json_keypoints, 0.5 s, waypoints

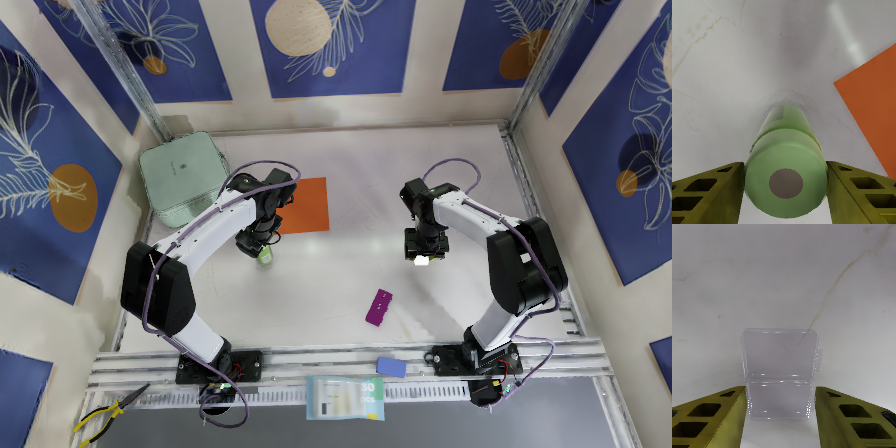R 251 -206 42, -6 -2 -100, -6 -100 2, 38. L 280 211 118, 16 27 -95, 87 -49 1, 45. Camera -161 -7 925, 51 2 -86, -2 -100 -4
{"right": {"points": [258.3, -204.4, 161.4, 253.0, -177.3, 41.0, 249.5, -235.5, 42.2]}, "left": {"points": [261.0, 179.2, 231.8, 308.5, 195.4, 118.0, 251.6, 227.3, 117.5]}}

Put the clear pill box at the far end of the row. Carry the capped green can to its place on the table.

{"right": {"points": [232.0, -187.5, 155.3, 230.4, -177.8, 35.2, 230.4, -197.8, 35.3]}, "left": {"points": [234.0, 222.1, 234.6, 254.2, 257.9, 121.4, 235.0, 263.5, 121.5]}}
